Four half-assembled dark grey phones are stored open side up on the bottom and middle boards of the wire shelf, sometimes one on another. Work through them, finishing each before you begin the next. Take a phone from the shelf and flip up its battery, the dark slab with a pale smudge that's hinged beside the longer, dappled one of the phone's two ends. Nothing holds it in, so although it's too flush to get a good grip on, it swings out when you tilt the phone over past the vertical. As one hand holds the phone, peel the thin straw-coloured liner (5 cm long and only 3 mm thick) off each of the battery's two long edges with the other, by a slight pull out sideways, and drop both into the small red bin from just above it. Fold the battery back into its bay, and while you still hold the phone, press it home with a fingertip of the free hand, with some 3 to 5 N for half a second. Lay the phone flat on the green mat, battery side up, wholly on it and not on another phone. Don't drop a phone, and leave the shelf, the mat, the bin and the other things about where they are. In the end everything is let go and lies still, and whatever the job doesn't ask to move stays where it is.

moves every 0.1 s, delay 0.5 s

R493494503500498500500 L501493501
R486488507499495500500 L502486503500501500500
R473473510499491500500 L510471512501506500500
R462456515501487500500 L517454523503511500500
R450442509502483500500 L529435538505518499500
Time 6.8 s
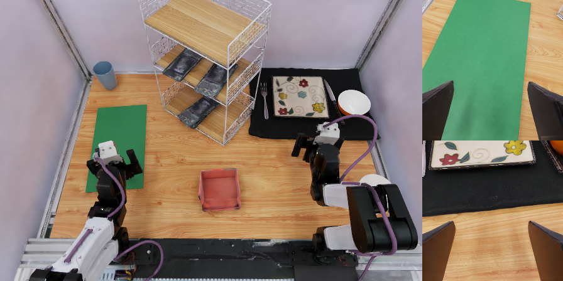C560 R579723382511529595599501488087 L417717362474524593596495528086

R445443499499480499500 L537429546505524500500
R438455486495477498500 L544434549503528501500
R435466480493475497500 L547436548503530502500
R431480473492474496500 L548435547505531502500
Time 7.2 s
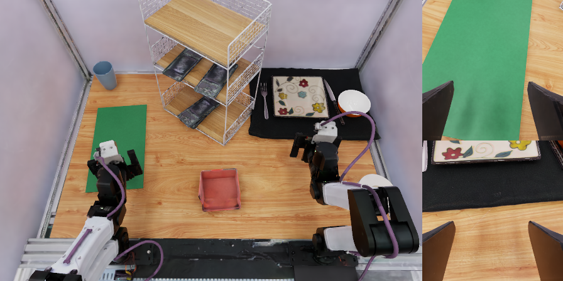C560 R576721383508532595600501492087 L417717362476528593596496527086

R430488469492473496500 L548431546506532502500
R431489463494472496500 L550429546508534502500
R433485460496471497500 L551431545509536502500
R437480455498471497500 L548443542508533503500
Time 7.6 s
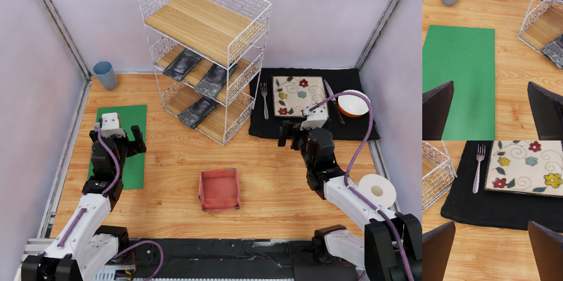C560 R558702384488527595599502512087 L427698377495525597600493506086

R439477451499471498500 L546452538508530503500
R448478452500473498500 L540468534506523503500
R457480454500476499500 L536478530505517502500
R469483462501481499500 L529486524505510502500
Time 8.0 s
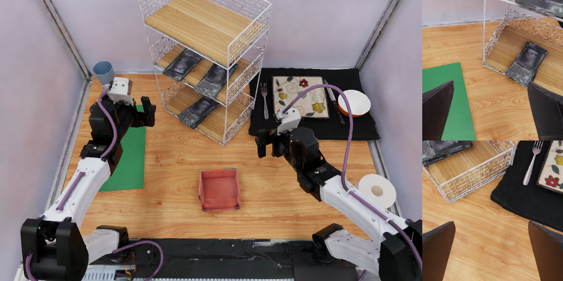C560 R536700374462536585592501540087 L441680393524521595597493477086

R475483468501484499500 L525489520504507501500
R483483478502489500500 L517487514505504501500
R488482486502492501500 L511483513506502501500
R493483493503495502500 L507481508506501500500
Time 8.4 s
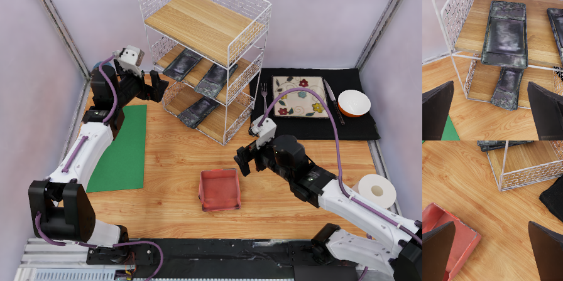C560 R518697358440540569576501565087 L452669408547517587588496453086

R495484496503497502500 L505480505507501500500
R495483498504497503500 L503480504507501500500
R495483498504498503500 L502480504507501500500
R495482499504498503500 L502480504507501500500
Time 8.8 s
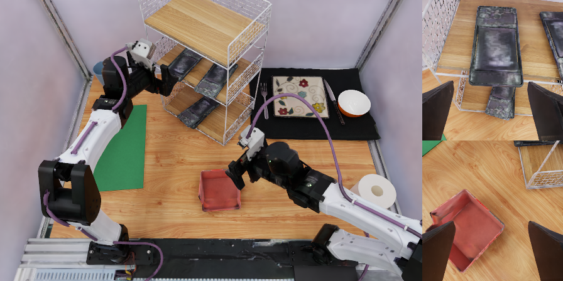C560 R512696349431543559565501576087 L458671414552519583585495448086

R495483499504498503500 L502480504507501500500
R496484500503498502500 L502481504506501500500
R498489500502499502500 L502485503505501501500
R499495500 L502492502503500501500
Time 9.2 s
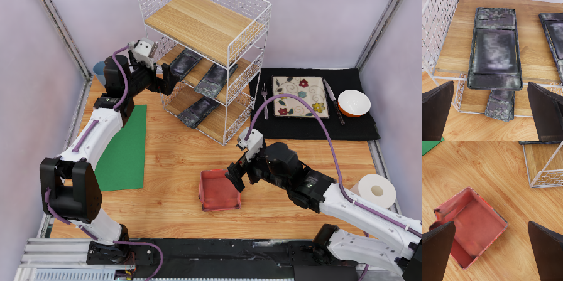C560 R511696347431544557564501577087 L459671414553519583585495447086

hold
R500503500 L501504500
R500503500 L500504500
R500503500 L499504500
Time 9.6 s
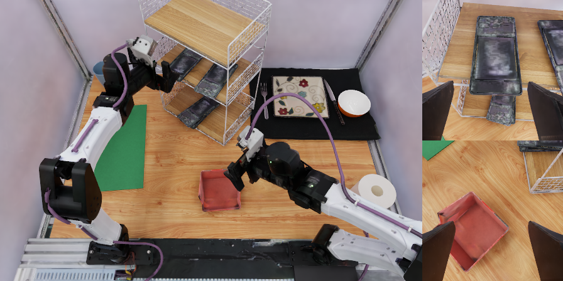C560 R510693347429540557563501578087 L459667415553516583585497447086

R500503500 L499503500
R500503500 L499503500
R500502500 L499503499
R500503500 L500503499
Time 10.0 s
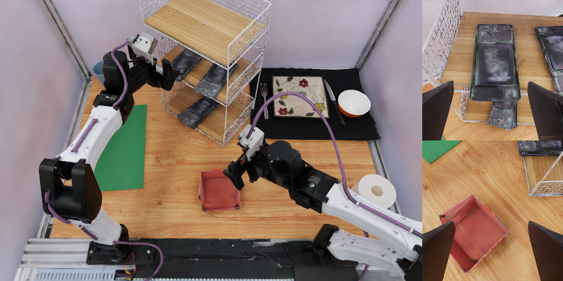C560 R510691347428539557563501578087 L460665416553514583584499446086

R500502500 L500503499
R500502500 L500503499
R500502500 L504506504
R500502500 L509510509
R500502500 L513514514
L513513517
L510506516
L507496514504499498500
L505487511505499498500
L504486509506500498500
L503491508504500498500
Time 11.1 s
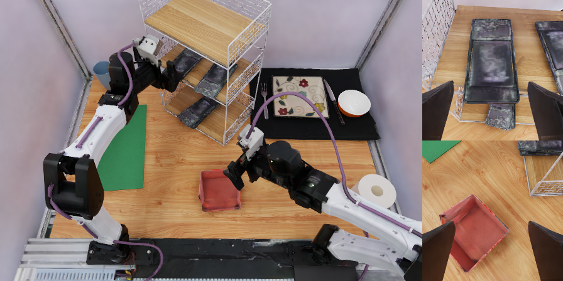C560 R510692347428540557562501578087 L462669417554516583584498445086

L502495507503500498500
L502497506503500498500
L502497505503500498500
L502498504503500498500
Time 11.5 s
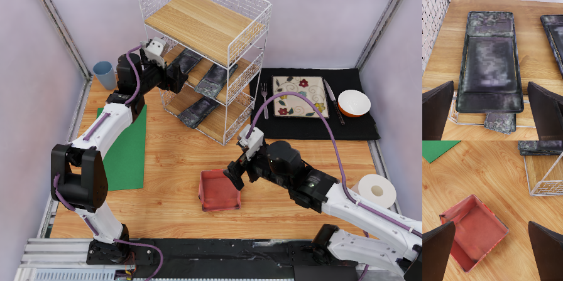C560 R510692347428540557562501578087 L465675420554519582584498445086

L502499503
L501500502
hold
hold
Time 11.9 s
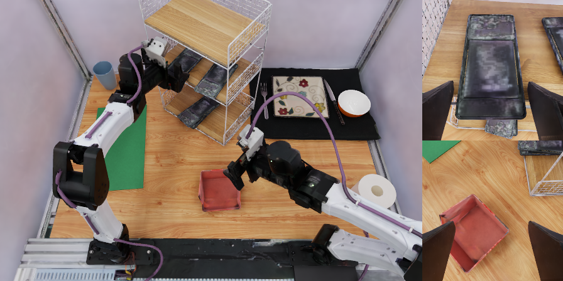C560 R510692347428540557562501578087 L466676422554517582584499445086

L500502500
L500502500
L500503500
L500503500
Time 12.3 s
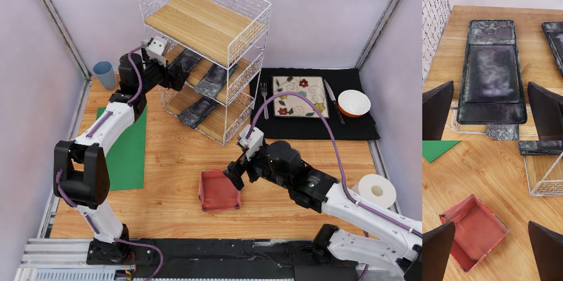C560 R510692347428540557562501578087 L466675423554515583584500445086

L500504500
L500504499
L500503499
hold
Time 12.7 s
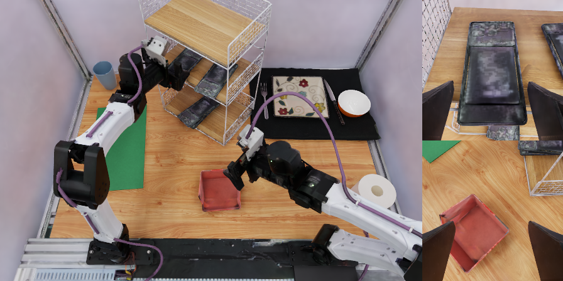C560 R510692347428540557562501578087 L466674423554514583584500445086

hold
hold
hold
R501501500500500500460 L500499500500500501460
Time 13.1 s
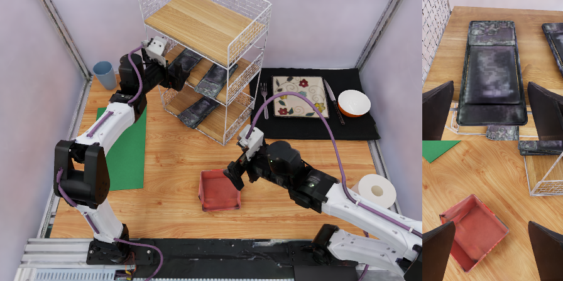C560 R510692347428540557562501578087 L466675423554514583584499445086

R500501500500500500460 L500499500500499501460
R500501500500500500460 L500499500500499501460
R501501500500500500474 L499499500500499500460
R501500500500500500479 L499499500500499500460
R500501500500500500490 L499499500500499501460
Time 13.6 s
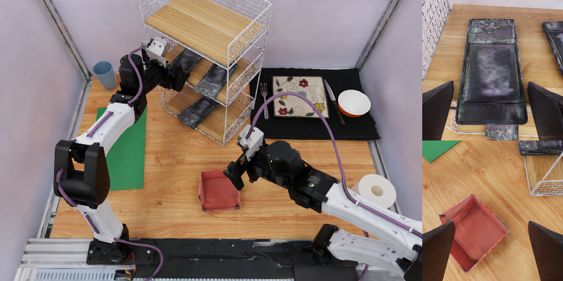C560 R510692347428540557562501578082 L466675423554514583584499445081

hold
hold
hold
L499494500
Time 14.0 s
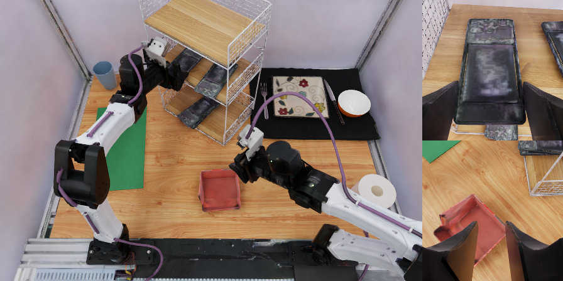C560 R510692347428540557562501578028 L466675423555514583584498445075

L499489500
L497479497
L494470493
L482470478
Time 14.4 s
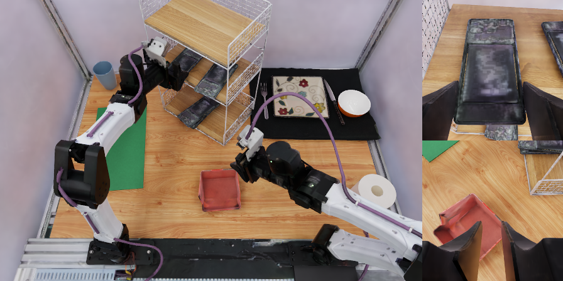C560 R510692347428540557562501578023 L466675423555514583584498445075

L471470462
L459470444503501499490
L449470434505502499490
L448470431507503499490
L453472430507505499490
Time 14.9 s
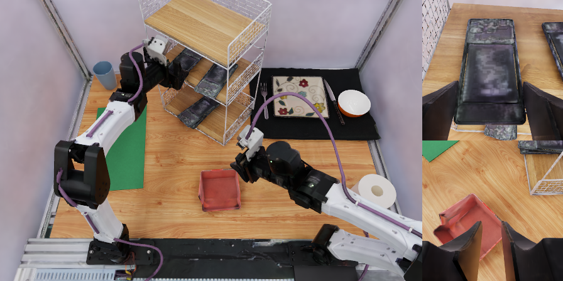C560 R510692347428540557562501578023 L466675423554517583584498446075

L467489433516511511490
L478506435524516523490
L495525443534520538490
L505531453543523548490
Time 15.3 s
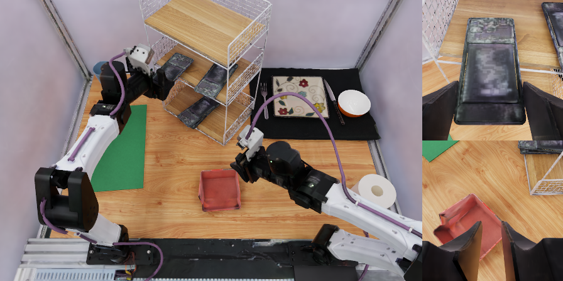C560 R510692347428540557562501578023 L454672407550521584587496450075

L513526463553524554490
L516518468560524556490
L525510477565523557490
L534504484567523557490
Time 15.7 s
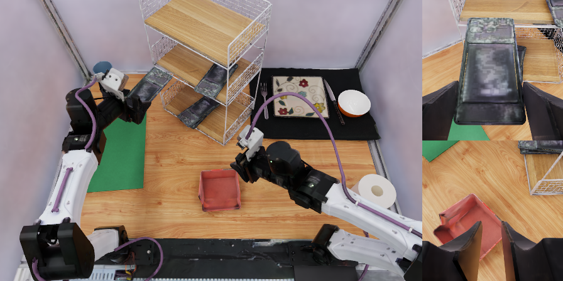C560 R510692347428540557562501578023 L441672386550518585585510448075

L545496492568521554490
L547491497569518551490
R493495506501501500500 L543482494566513543490
R485491512502503501500 L537476490563510536490
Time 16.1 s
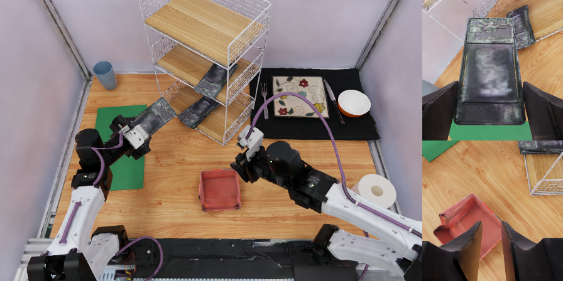C560 R510692347428540557562501578023 L442691372558519580557561445075

R469483523504505502500 L525466487555506526490
R458469534507508504500 L518456489549505517490
R454460541510510507500 L509457494537502509490
R457459542510511508500 L503464497527501503490
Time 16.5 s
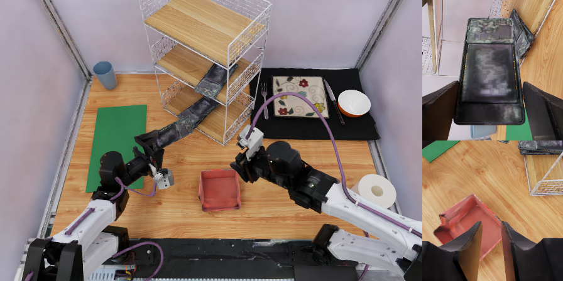C560 R510692347428540557562501578023 L457703367570517569502597474075

R469471535508509508500 L501472498518501500490
R477480529506508506500 L500477498513501499490
R486486521504506505500 L501479497510501498490
R490487517503505505500 L501480497509501498490
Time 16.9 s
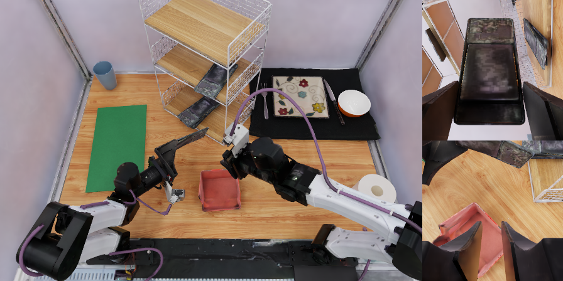C560 R501693352430542557563498578023 L466705364573513567472595512075

R494484512503504505500 L501481497508502497490
R496482509503503505500 L501483497507502497490
R498482508502503505500 L501488498505502498490
R499483508502503504500 L501493498503501499490
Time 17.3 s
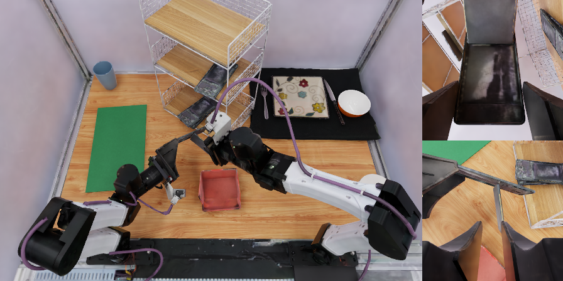C560 R490690360432537563567496574023 L467702364572509568468592522075

R499484507502503504500 L501497498
R499484507502503504500
R499486507501503503500 L500502500
R500491505501503502500 L500504501
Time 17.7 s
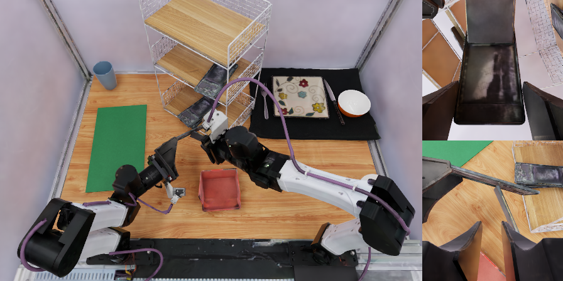C560 R488690362432536564567495574023 L467698364572504569469591528075

R501497503 L500505501
R502504500 L500505501
R502505500 L500505501
R501505499 L500505501
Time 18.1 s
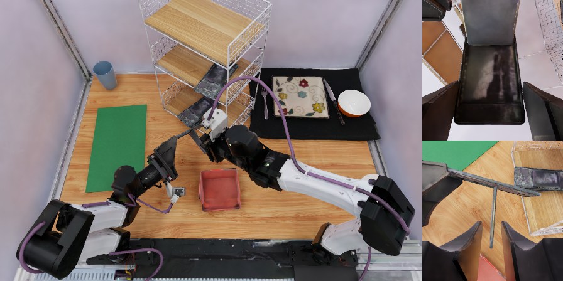C560 R488688362432533565568496573023 L467696363573501568470590531075

R501505499 L500504501
R501505499 L500503500
R501505499
R501504499
